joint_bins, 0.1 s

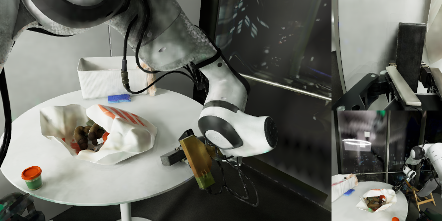R joints -15 35 -22 -110 68 107 -54, 559 -173 33, 32 70 -64, 27 58 77, 38. Camera -34 -367 516, 82 35 -46, 41 -91 3

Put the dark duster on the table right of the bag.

128 128 128 128 128 128 128 110
